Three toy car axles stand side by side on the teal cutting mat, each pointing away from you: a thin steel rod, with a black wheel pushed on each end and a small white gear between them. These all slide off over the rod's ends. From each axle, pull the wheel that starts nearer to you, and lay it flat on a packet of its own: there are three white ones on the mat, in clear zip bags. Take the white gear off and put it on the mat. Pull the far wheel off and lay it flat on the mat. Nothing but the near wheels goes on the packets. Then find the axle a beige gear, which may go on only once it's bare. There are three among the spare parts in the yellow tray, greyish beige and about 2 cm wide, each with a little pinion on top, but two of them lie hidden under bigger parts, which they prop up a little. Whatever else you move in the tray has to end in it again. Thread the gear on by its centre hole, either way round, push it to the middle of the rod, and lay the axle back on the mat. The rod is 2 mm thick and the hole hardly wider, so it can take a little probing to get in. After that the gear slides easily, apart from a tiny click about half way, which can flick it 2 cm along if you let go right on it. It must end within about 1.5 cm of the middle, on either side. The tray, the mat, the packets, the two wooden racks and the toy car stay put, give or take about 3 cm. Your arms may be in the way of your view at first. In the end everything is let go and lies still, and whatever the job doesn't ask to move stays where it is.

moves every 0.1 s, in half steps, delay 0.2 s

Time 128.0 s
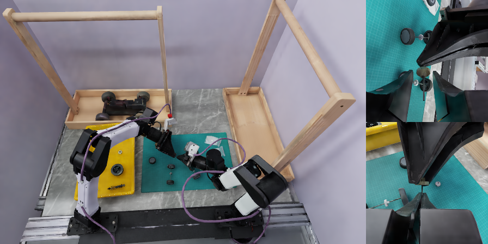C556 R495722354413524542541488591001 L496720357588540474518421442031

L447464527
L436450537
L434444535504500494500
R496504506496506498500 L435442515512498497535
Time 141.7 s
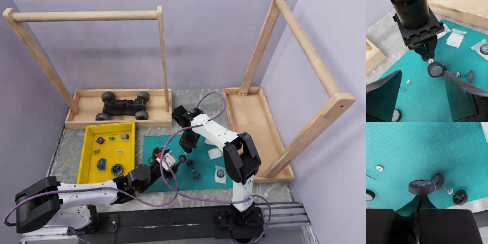C556 R508725366500600503591501458001 L499702346568512573569522432065

R508488500479506511499 L527476519513496485500
R508488498481504511499 L521486519511496489500
R506486496483504511499 L515492515508498492500
R504486496484502509499 L511494515506498494500
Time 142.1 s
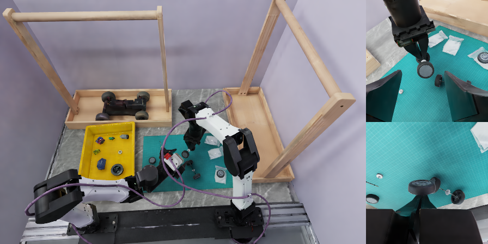C556 R511725369497600495588500452001 L505702348568507573570521432065

R504486498486502509499 L507494514506498494500
R502486498486502509499 L509494516506498494500
R502488496488502509499 L509500514506498496500
R500486494488502507499 L507498510506498496500
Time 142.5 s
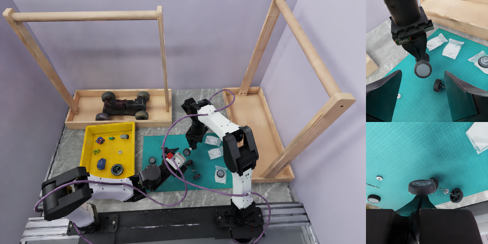C556 R513725370496599490586498450001 L506703350568505573571521433065

R496486492492500508499 L504492508504498496500
R495486490494498508499 L500488506
R493486490494498508499 L500486504
R493486490496498506499 L498490504
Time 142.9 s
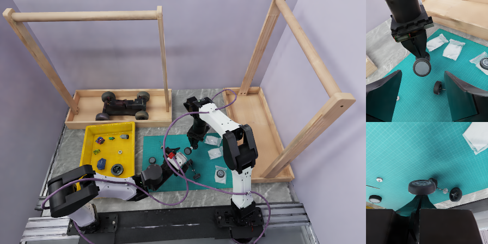C556 R514725371495599487586498448001 L507704351568504574571521433065

R495486490496498506499 L498490502
R494488492496498506499 L498492502
R496490496 L498494502
R496492500
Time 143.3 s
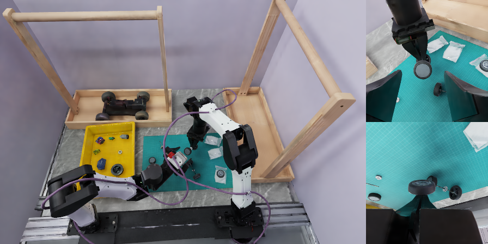C556 R514725370494599485586498449001 L507703351568503574572521433065

R498494500
R500498500
hold
hold
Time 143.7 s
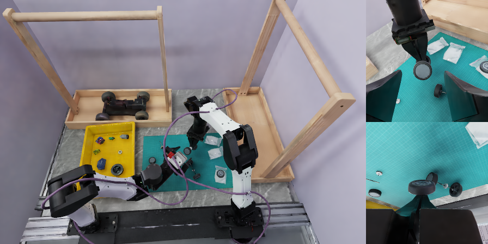C556 R513724370492598484586499449001 L507702352568502574572521433065

hold
L502508504
L503516510
L509526516
L513532519
L513526515
L515514513
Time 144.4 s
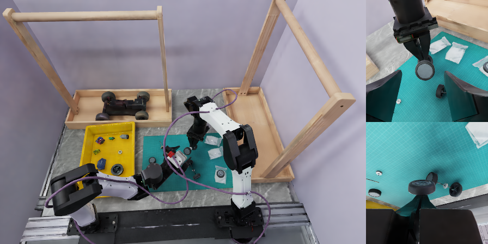C556 R513724370492598484586499449001 L507705354566503575573521435065

L515508511
L518508509
L516512507
L516514507
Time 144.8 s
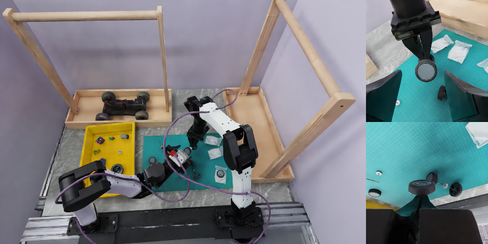C556 R513724370492598484586499449001 L508708356566503575573521436065

L514512507
L514512507
L512510503
L510506501
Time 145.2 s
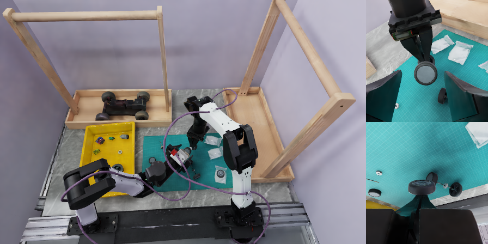C556 R513724370492598484586499449001 L509709358566502575573521435065

L510504497
L508504496
L508504496
L508506496
L508506498
L506504498
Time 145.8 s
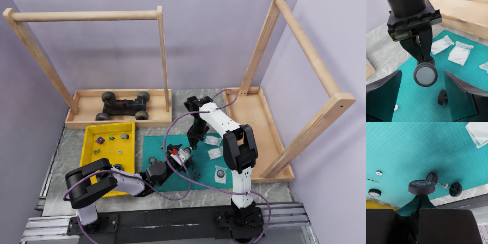C556 R513724370492598484586499449001 L510709358566502575573521435065

L502502498500502502460
L500500498500502502460
L500500500500500502465
L500500500500500500485
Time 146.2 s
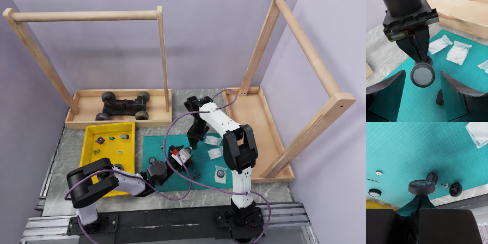C556 R513724370492598484586499449001 L511710358567502574572521434044

L500500500500500500486
L500500500500500500486
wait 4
L496494496
L495490490
L489482481
L483472473
L476464465
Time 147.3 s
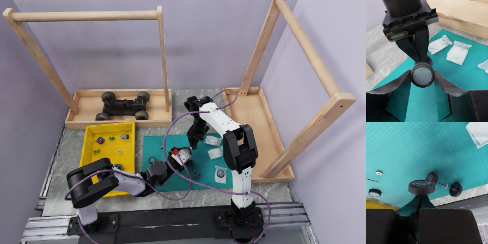C556 R513724370492598484586499449001 L511710358567503574572522434034

L472460461
R517498485 L474464459498500500490
R532494470 L474482461494498508490
R552486453 L487516479483496517490
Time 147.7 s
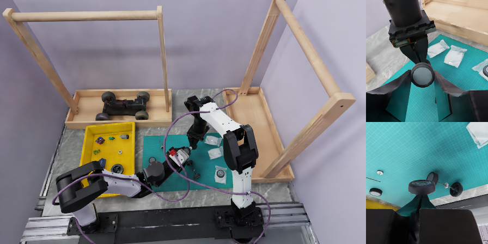C556 R513724369491598484586500449001 L510700354569498572571520433034

R563476449 L502542498475496523490
R565474449 L517554513471496525490
R565478447 L531552520469496522490
R565482445 L535558524467498524490
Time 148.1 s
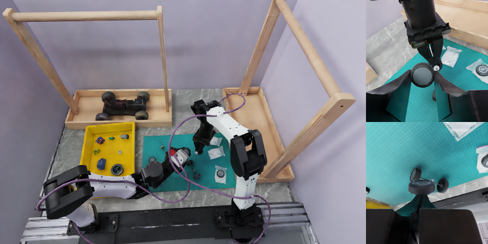C556 R521722362491598484585499448001 L510699352570504572570521431034

R563486445 L533568526465498526490
R565486445 L535572524463500526490
R567484441 L539574522461500526490
R569484439496494496500 L539574518461500526490
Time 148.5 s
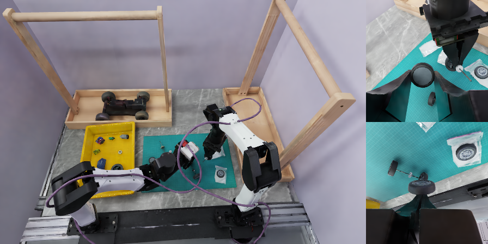C556 R532718353490598486585502447001 L518702357568519571568518429034

R571484434494494496500 L541576518459500526490
R574484430494494496500 L539578518459500528490
R574486430492494496500 L539580518459500528490
R574486428492492496500 L539584516459500528490
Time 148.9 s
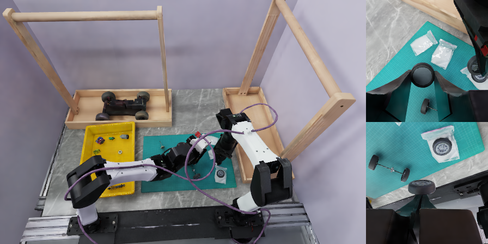C556 R542715345489599489584504446001 L528708362567535566566513426034

R574486428490490494500 L539586514459500528490
R572488428490490494500 L537586512459500528490
R551492444488490495500 L537588512456500530490
R530496463488490495500 L536586510456498530490
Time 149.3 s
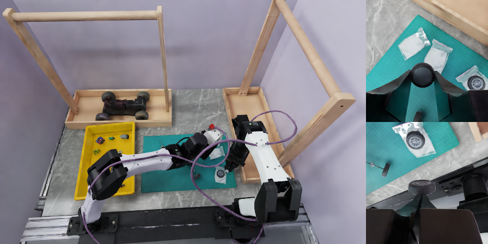C556 R551712337488599490584505446001 L537714367564549559564509424034

R511502479488490495500 L516574501465498526490
R505504484488492497500 L502576494469498524490
R505504488488494497500 L493576488471498525490
R505504488490494497499 L496560494477496519490
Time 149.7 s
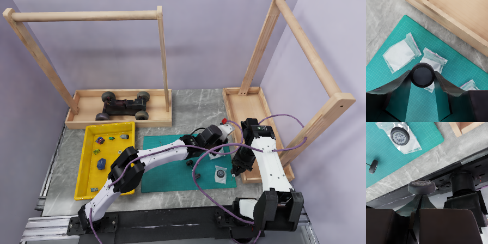C556 R556711333489599490584504447001 L546723371559563550562503422034

R504504490490496497500 L494558494481496515490
R502504494492498498500 L484558491483496513490
R502502496 L486548493487496511490
L488542495490496507490
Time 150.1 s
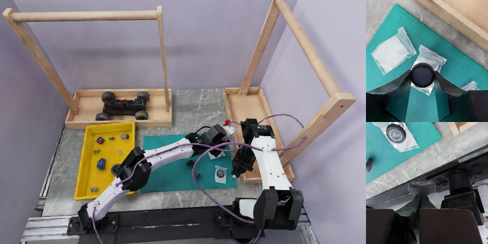C556 R557711332490599486586501448001 L549729371556570545562501421034

L488538495492496506490
L488534495494494506490
L488536495494494506490
L488542497494494506490
